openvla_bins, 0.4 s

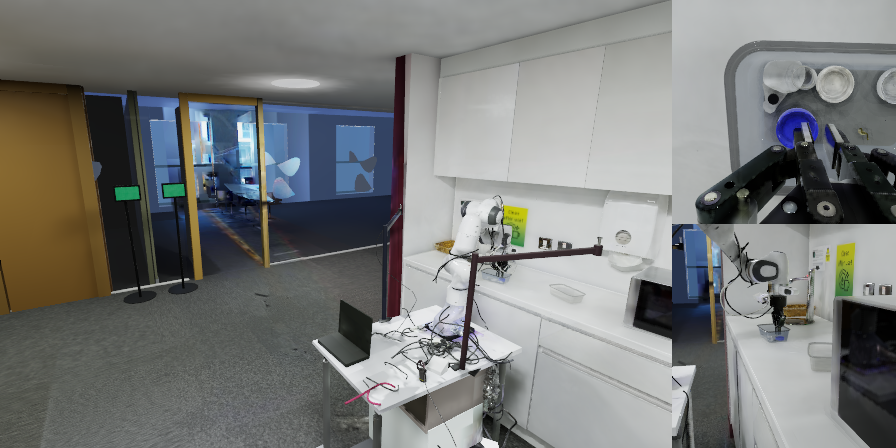R 1072 339 2314, 0 98 20, -63 -16 76, 17. Camera 862, 0 -98 -22

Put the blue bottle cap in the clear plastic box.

128 134 130 128 128 128 50
